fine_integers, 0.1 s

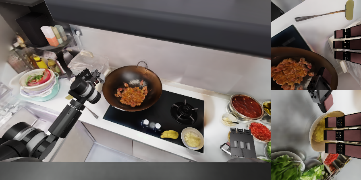R 379 -645 51, 74 27 -62, 43 -90 12, 24, tips -23 93 160, -35 115 144, -40 135 121, -37 155 96. L 733 261 233, 83 -50 -24, -22 -69 69, 62, tips -23 -98 158, -19 -162 173, -27 -182 148, -26 -201 120. Base. Camera 112 -1 937, 62 0 -79, 0 -100 0
37885,-64508,5141,-26654,-6806,-13256,2396,-2293,9260,16016,-3497,11453,14418,-4000,13501,12071,-3738,15500,9621,73337,26135,23344,19922,2472,12409,6180,-2300,-9788,15828,-1926,-16187,17332,-2679,-18247,14795,-2603,-20077,11972,0,0,0

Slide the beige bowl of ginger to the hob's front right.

37682,-63717,5141,-26560,-6980,-13318,2299,-2319,9248,16030,-3503,11489,14452,-3991,13541,12106,-3719,15590,9692,73337,26135,23344,19934,2454,12396,6150,-2255,-9798,15828,-1933,-16174,17321,-2689,-18219,14774,-2617,-20047,11952,0,0,-2
